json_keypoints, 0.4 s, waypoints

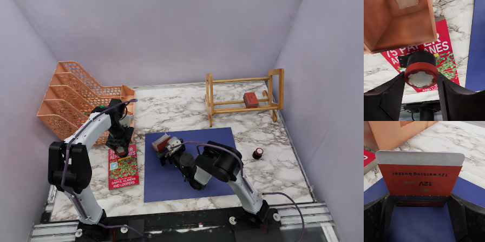R 338 45 37, 81 59 -4, 59 -81 5, 82. L 327 241 78, 8 -3 -100, -23 -97 1, 50. Camera -127 -18 934, 56 -2 -83, -7 -100 -2
{"right": {"points": [240.8, -25.4, 42.4, 308.0, 86.2, 34.7, 368.0, 3.4, 40.1]}, "left": {"points": [316.5, 244.5, 197.8, 318.6, 207.5, 78.4, 334.6, 275.3, 78.0]}}

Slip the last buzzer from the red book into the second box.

{"right": {"points": [238.2, -25.3, 40.1, 309.3, 80.8, 29.3, 361.9, 7.9, 34.2]}, "left": {"points": [324.1, 188.8, 246.9, 338.4, 160.1, 127.6, 337.8, 218.2, 127.7]}}
